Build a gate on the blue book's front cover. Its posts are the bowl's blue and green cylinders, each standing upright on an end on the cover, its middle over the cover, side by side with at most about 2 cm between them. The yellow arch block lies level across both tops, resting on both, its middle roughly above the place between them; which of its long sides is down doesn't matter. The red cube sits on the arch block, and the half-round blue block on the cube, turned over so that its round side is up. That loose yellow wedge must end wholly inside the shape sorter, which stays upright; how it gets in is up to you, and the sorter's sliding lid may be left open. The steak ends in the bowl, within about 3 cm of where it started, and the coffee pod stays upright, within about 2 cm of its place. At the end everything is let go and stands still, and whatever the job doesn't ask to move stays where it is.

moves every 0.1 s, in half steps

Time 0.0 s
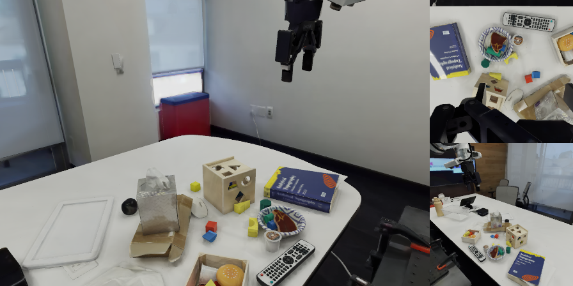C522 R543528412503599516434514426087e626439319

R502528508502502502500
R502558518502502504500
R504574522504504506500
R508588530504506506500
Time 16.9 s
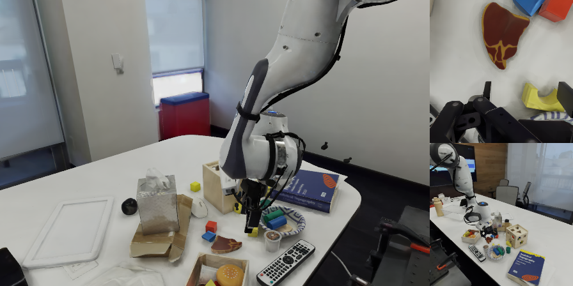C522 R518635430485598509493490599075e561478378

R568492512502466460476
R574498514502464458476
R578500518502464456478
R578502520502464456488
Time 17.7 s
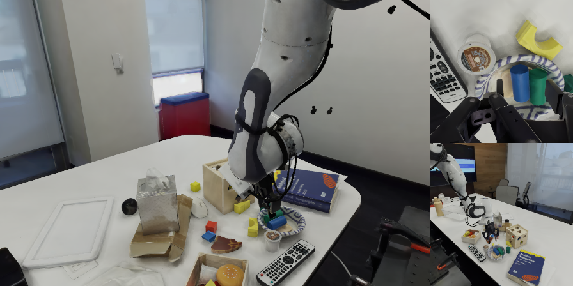C522 R536630436520597515460494592051e548478358

R558520520502472464500
R546530516500478474500
R532536514500484482500
R524540512498488486500
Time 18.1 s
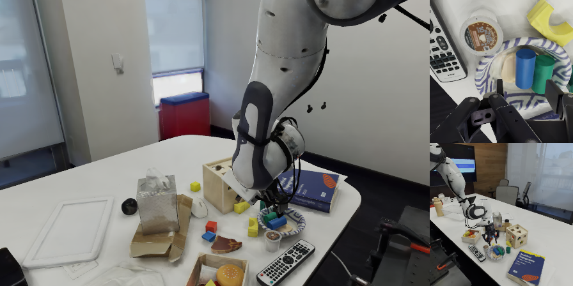C522 R541630437528594518454497588051e545481354

R520540514498488488500
R516540514498488488500
R514542514498488490500
R514540514498490490500
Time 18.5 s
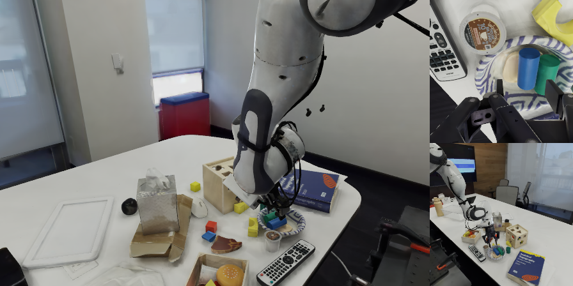C522 R542633438530593519452498588051e544484355

R512536512498490492500
R508530510498490494500
R508526510498492494500
R506524510496492494500
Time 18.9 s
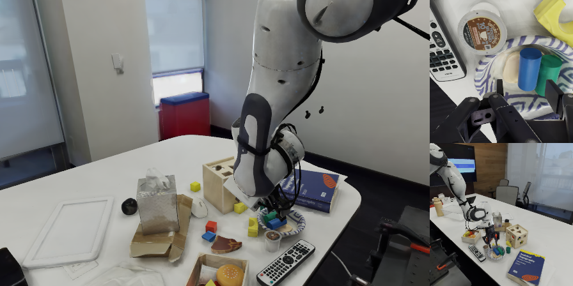C522 R543634438531593519452498587051e543486355

R506524510496492494500
R506524508496492496500
R506520504496496498500
R502514500
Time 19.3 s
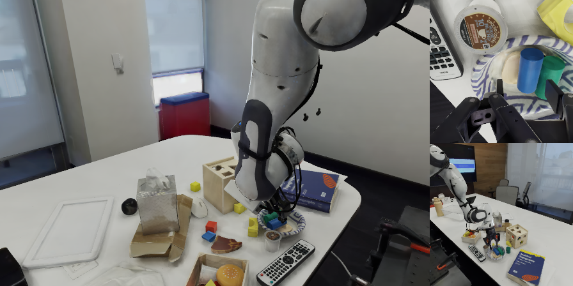C522 R544637439533592519449500586051e543488356

R498504500
R496498498
R496496496
R498496496
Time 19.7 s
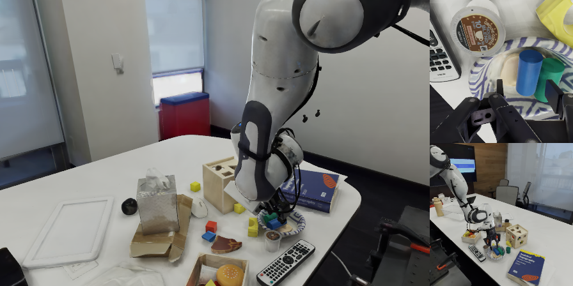C522 R544638440532593519449500586051e543488357

R500496496
R500494496
R500494496
R500494496
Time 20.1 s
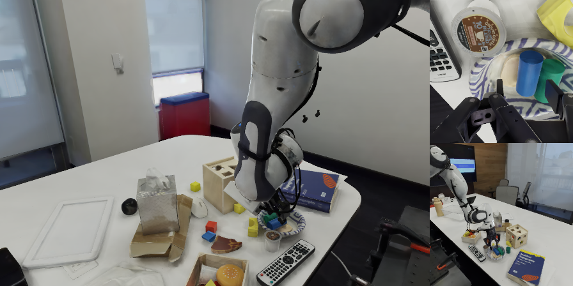C522 R543638440532593519449500586051e543488357

R500494496
R500494496
R502496496
R502496496
R504498496
R504498496
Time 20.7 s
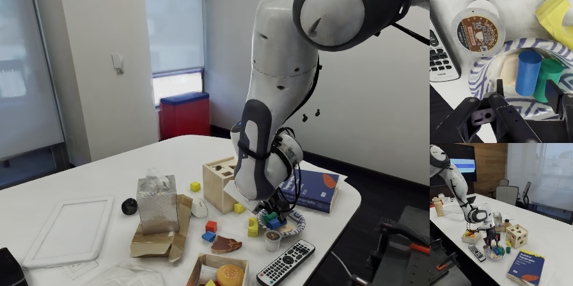C522 R543637440532593519449500586051e543488357

R504498496
hold
hold
hold
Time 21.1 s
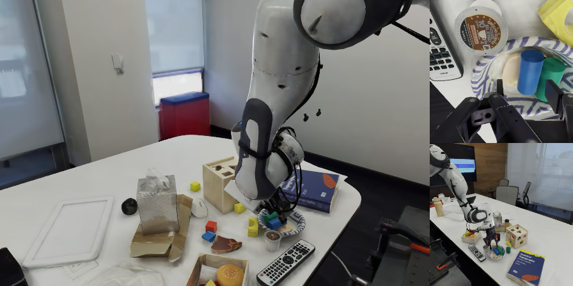C522 R544637439532593518449501586051e543487357

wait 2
R500508500
R502514500
R502518500
R504524500502498500500
R504528502
R504532504
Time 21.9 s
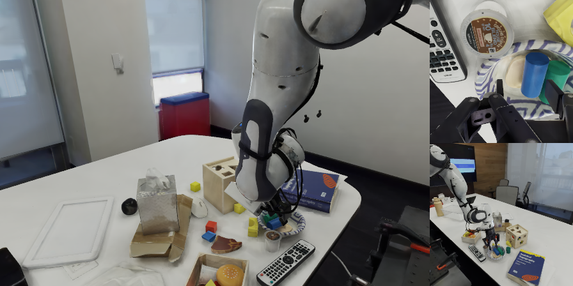C522 R544638438532593518449502586051e543488357

R504530508
R502526512
R500522514
R498518516
